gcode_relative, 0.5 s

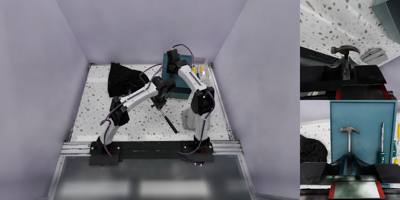R 517 -154 182, 70 -8 -71, -12 -99 -1, 30. L 230 -51 146, 12 6 -99, 51 -86 1, 12. Camera -173 12 964, 49 0 -87, -1 -100 0

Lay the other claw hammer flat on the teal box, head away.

T1 G91 G1 X-41.4 Y-21.8 Z57.1 A0.2 B0.0 C2.5 S30.3
T2 G91 G1 X0.0 Y0.0 Z0.0 A0.0 B0.0 C0.0 S0.0
